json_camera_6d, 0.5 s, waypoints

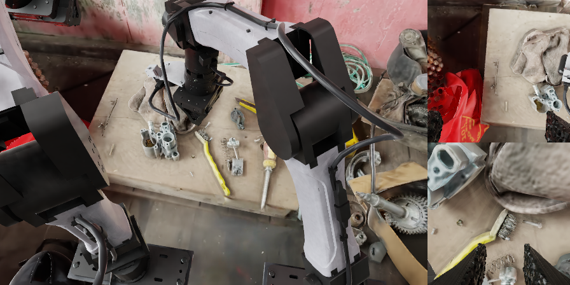R -30 -56 760, -6 57 82, 43 -72 54, 30. L -241 -190 550, 7 4 100, 99 12 -7, 75. Camera 701, 0 -50 -87
{"right": {"position": [-0.030, -0.056, 0.760], "rotation": [-0.902, -0.382, 0.198, 0.426, -0.725, 0.541], "gripper": 0.030}, "left": {"position": [-0.241, -0.190, 0.550], "rotation": [0.126, -0.991, 0.033, 0.990, 0.123, -0.072], "gripper": 0.075}}

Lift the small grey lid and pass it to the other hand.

{"right": {"position": [0.049, -0.082, 0.768], "rotation": [-0.486, -0.687, 0.540, 0.872, -0.420, 0.252], "gripper": 0.029}, "left": {"position": [-0.241, -0.190, 0.550], "rotation": [0.126, -0.991, 0.033, 0.990, 0.123, -0.073], "gripper": 0.075}}
